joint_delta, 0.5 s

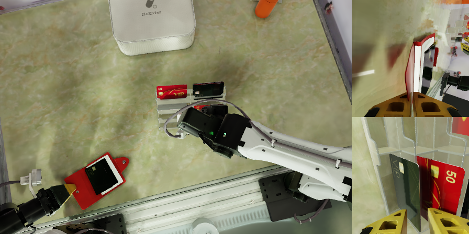R joints 51 92 55 -41 23 -31, 245 -110 68, 41 -10 -91, 89 -16 42, 18. L joints 61 113 38 -68 41 64, 138 332 31, 30 -83 -47, 16 -44 88, 1. Camera 144 17 808, 16 -4 -99, -23 -97 0

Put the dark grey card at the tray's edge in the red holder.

R501524510488448505499 L500500500500500500499
